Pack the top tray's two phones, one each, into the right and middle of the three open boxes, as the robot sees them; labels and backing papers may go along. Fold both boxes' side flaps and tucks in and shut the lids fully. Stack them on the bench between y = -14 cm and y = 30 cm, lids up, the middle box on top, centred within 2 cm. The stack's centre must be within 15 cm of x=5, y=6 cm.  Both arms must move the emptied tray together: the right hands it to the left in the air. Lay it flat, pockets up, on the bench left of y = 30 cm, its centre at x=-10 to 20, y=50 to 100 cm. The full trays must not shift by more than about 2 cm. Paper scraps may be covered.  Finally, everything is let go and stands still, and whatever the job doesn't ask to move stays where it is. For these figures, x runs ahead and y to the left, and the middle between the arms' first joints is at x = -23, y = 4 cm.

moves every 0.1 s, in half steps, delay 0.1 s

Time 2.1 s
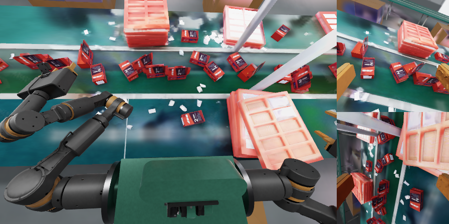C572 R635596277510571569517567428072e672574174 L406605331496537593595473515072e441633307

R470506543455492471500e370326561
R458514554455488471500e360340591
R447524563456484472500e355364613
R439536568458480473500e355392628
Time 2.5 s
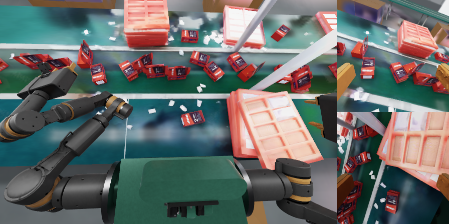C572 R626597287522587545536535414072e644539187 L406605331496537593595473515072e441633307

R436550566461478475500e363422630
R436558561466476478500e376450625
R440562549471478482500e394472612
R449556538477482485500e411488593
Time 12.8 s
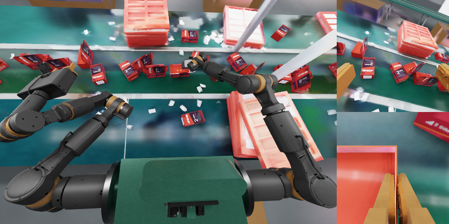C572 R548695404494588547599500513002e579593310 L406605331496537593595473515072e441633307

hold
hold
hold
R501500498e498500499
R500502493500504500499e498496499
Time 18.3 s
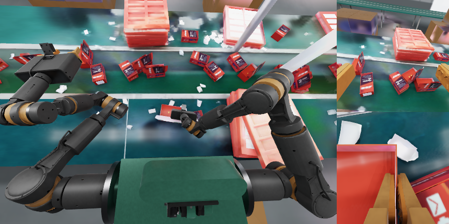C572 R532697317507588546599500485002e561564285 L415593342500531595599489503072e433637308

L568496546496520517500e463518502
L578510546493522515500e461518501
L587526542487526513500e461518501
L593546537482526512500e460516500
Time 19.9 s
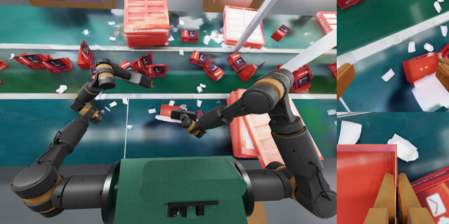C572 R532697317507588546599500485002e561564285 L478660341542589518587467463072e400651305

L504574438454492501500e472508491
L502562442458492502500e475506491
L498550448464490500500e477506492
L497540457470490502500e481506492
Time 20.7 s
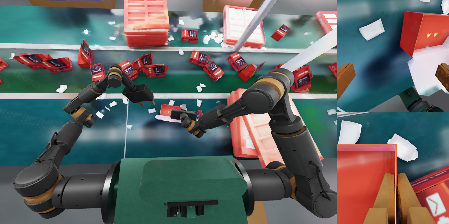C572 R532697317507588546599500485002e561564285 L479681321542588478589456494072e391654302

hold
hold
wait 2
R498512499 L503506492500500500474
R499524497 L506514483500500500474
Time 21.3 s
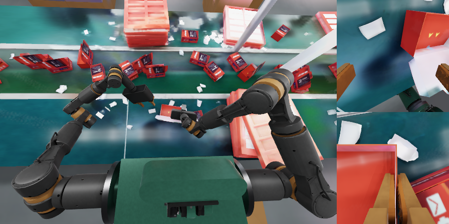C572 R532698316507588546599500485002e560564285 L479681320542588477590456495068e391654301

R500520496 L505514484500500500483
R499512497 L505514484500500500467e513528487
R500510500 L506516480500500500470e517534485
R500508500 L508512481498500499480
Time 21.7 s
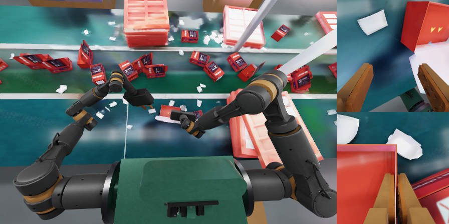C572 R532701317507588547599500484002e559567285 L480685316541588477590457495034e391658299

R501504498500500500515 L505512484500500500473
R501502498499500502515 L508516481500500500477
R501502498500498500509 L505514482497500501487e514528485
R500488500 L504512483e518530483
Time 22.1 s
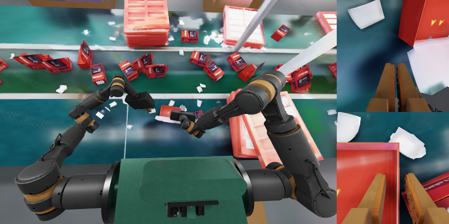C572 R532701317506588547599501485016e559567286 L481688313541588477590457495001e392662297

R500476500 L510514480
R500480500 L505512484
R502484497497498508500 L504514483
R507484493495498511500 L506516480e516530479
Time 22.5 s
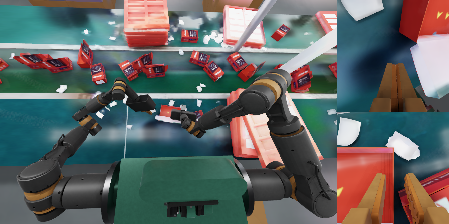C572 R532698316506588546599501485016e561564285 L482690309542588476590456496000e395667294

R509486497496498507500 L505514484e519530479
R510490492493496515495 L509512482
R514494483489494524495 L506514480
R516496486491494518500 L505512484
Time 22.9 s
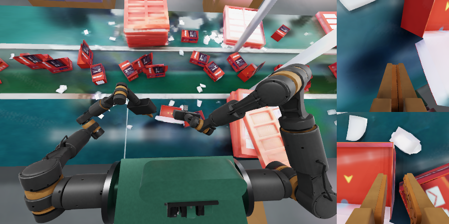C572 R533695314494591542599512489013e571561290 L484693306542588477590456496000e397672291

R518496488488496518500 L510512485e520526480
R516494482486492525500 L514512483e529530478
R516496486490496520500 L514508485
R514496485490496520495 L518502495
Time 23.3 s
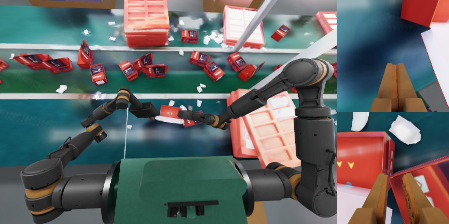C572 R537694311478592534596526492012e593564301 L486696302541588476590457496000e401676288

R516494479488492526495 L523498501
R516496486490498520500 L519498500e532512492
R513498487490498515500 L509492508e529510495
R509496482491494518500 L508486517
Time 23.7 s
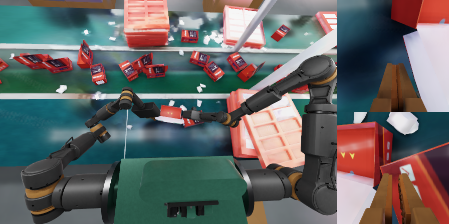C572 R539693308463589526592540494005e615571308 L489696302541588476590457495000e405677288

R510498488493498515500 L505488518
R504502483496500507495 L509488515
R497504475498498503496 L512486518
R497504479 L510488514
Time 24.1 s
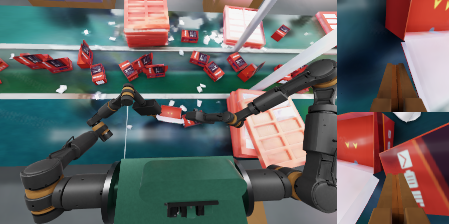C572 R541693304456587521588546494000e626578310 L491693306541588476590457496000e409676289

R495506478 L515492510e526500500
R493506474 L523492508e533500500
R494504477 L521492504
R490504479 L506486506
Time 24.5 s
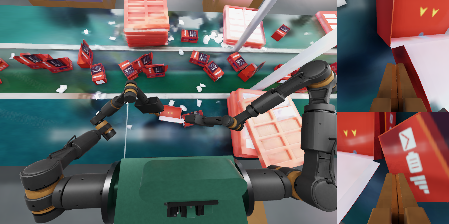C572 R540694300455587521588547494000e625581312 L495691308541588476590457496000e413674291

R486506477 L496480507
R489504481 L497484505
R483500494 L497484505
R476498504 L496480507
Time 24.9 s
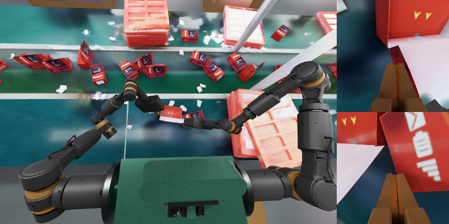C572 R537695296455587520588547494000e621583313 L494688309541588476590457496000e414673292

R481498504 L497486505
R493492510 L491488506508500495514
R500486519 L486486510513500492511
R500486519 L487490508509500494506
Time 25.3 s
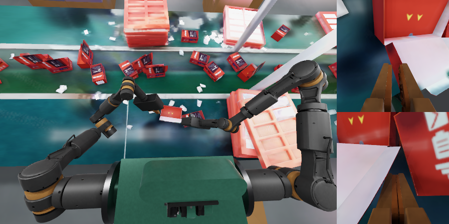C572 R535694297455587520588547494000e618581313 L494684310544588479589454494009e413672293

R495488518 L486490507507500493512
R493488522 L485486509511500490512
R494488517 L487490508509500494505
R487490513 L486490507509500494512
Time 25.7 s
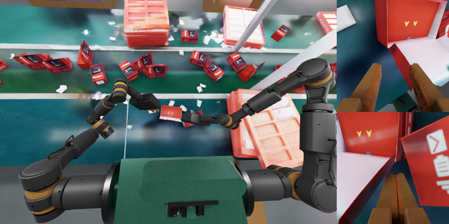C572 R534692302455587520588547493000e619577311 L491682312549586485586450490024e409673292

R480492513 L483486511513500492512
R483494511 L486488507509500494500
R496488507 L486488507509498494513
R505480503 L483484511512500489513
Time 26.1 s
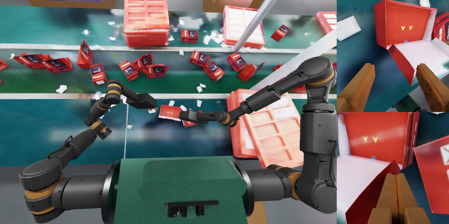C572 R531690304455587520588547494000e617574310 L487679314553584492583446486040e405674290

R505484503 L487490506509500494500
R505484503 L486492507509500494512
R507480504 L483486511512500489512
R505484503 L486490507509498494500
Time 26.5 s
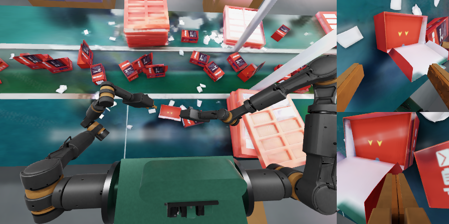C572 R532686305455587520588547494000e618570307 L484676316559581499579442482059e400676288

R504482500 L487490506508500495511
R506476499 L485486509510500492511
R503480499 L488490507509500494500
R503480499500500500540 L496490502
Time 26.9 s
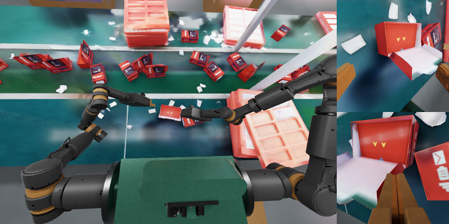C572 R533682306455587520588547494000e620565304 L481673317563577504576439478072e397677286

R506476499500500500540 L500484500
R504480500502500501540 L499488502
R503480499500500500540 L499488502
R507476497500500500529 L500482500
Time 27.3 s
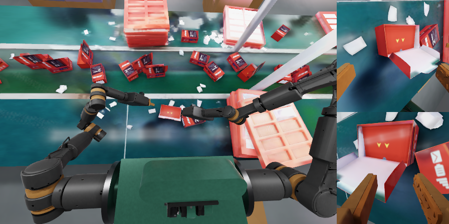C572 R534677305455587520588547493036e621560301 L481671318563577505576439477072e396676286

R504480500502500501518 L500486500
R501492498500500500506 L500494500
hold
hold
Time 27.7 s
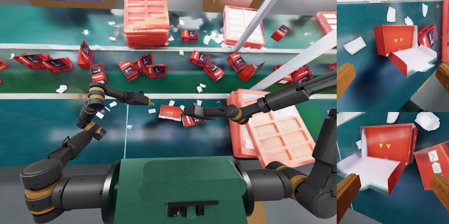C572 R534674305455587521588547493060e621556298 L480669318563577505576439477072e396675288

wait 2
R500500504e502502501
R495500518502506501500e498504503
R492500538502516501500e490504505
R488498555503522499500e484506506
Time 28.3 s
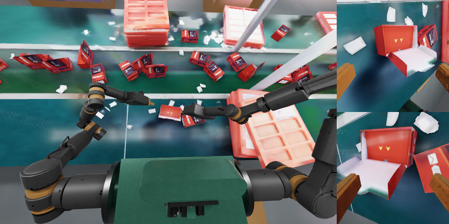C572 R534675308456587523588547490060e620557299 L481669318563577506576439477072e396675288

R485496567503528499500e478508507
R484494573502534501500e475510510
R485492578503538502500e472512510
R485492578501542503500e469514511
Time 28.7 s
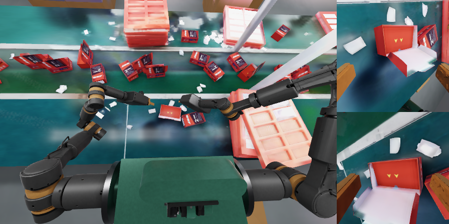C572 R532673324462586534583548470060e616558301 L481669318563577506576439477072e396675288

R486492572496546502500e465516513
R489494564494548501500e464516512
R490496553492550502500e461518513
R488498537488552504500e460520510
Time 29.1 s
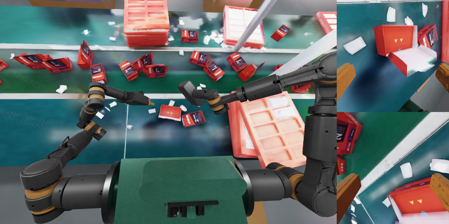C572 R530672339476587543565547441060e608562303 L481669318563577506576439477072e396675288

R485502519483550504500e460520510
R483504501479548503500e460520510
R482506484475548503500e461522508
R477508466472544503500e462522507
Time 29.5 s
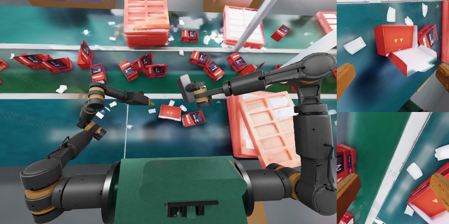C572 R528673342491593536535537414060e600566305 L481669318563577506576439477072e396675288

R472508451469542504500e463520505
R469504442466538502500e465520503
R466500435467532500500e467520503
R464496434468526501500e472518503
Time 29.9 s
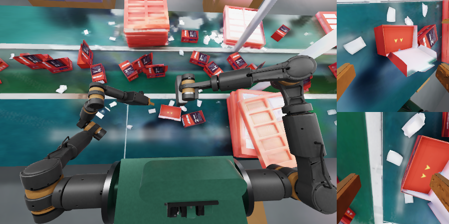C572 R522674330499599513505513401060e592570307 L480669318563577506576439477072e396675288

R466494435470522502500e477514502
R470490440473518501500e481512500
R474490452477514502500e484510499
R480492465484510502500e488508500
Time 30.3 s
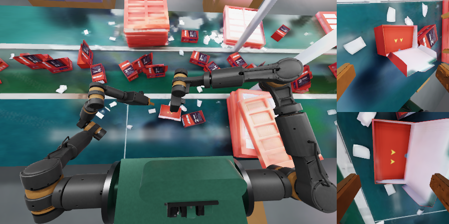C572 R516672317498600491489491401060e587574307 L480669318563577506576439477072e396675288

R489494481493506500500e493504500
R495498492e496502500
hold
hold
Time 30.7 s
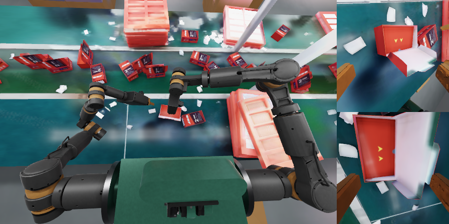C572 R514671313497599486485486402060e586574307 L480669318563577506576439477072e396675288

hold
hold
R500508500500500500481
R500516500500500500481
R500518500500500500471
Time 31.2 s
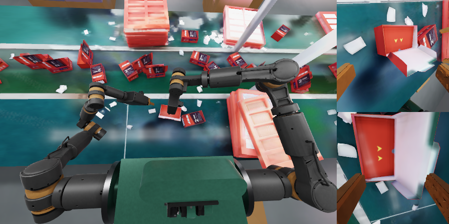C572 R513672313497599485485485402047e586574307 L480669318563577506576439477072e396675288

R500518500500500500479e481484485
R500518500500500500473e478480483
R502516504501500498481
R502522501500498500483
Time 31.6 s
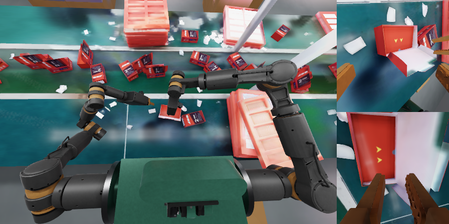C572 R513676312497599485484485402012e583573305 L480669318563577506576439477072e396675288

R499528497500500500492
R499520497e485498493
R499516490e483490489
R500518486
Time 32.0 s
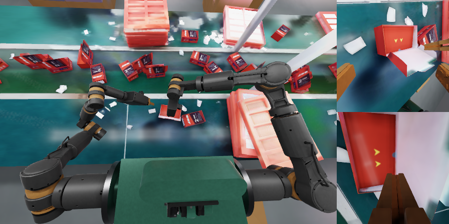C572 R513681312497599485484485402000e581575305 L480669318563577506576439477072e396675288

R500512488
R498506484
R496506476
R497504479
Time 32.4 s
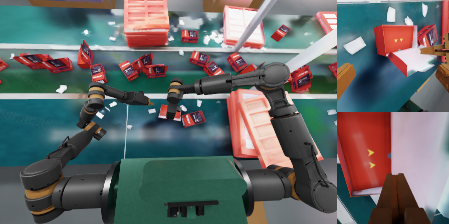C572 R513683308497599485484485402000e580574304 L480669318563577506576439477072e396675288

R497504479
R496506476
R498504482
R498506482
